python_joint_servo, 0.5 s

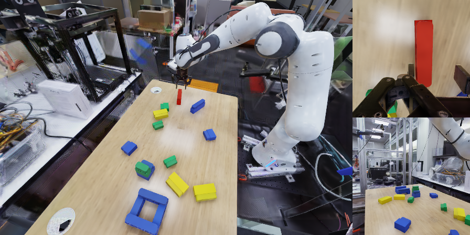R joints -28 27 -6 -101 2 129 -129, 548 -370 118, -2 -4 -100, -100 -5 2, 59. Camera 452 489 696, 10 -69 -72, -98 -18 4
arm.servo_j([-0.489, 0.477, -0.110, -1.759, 0.042, 2.246, -2.245])
arm.gripper.move(0.059)

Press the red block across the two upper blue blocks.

arm.servo_j([-0.524, 0.540, -0.086, -1.722, 0.090, 2.265, -2.329])
arm.gripper.move(0.058)
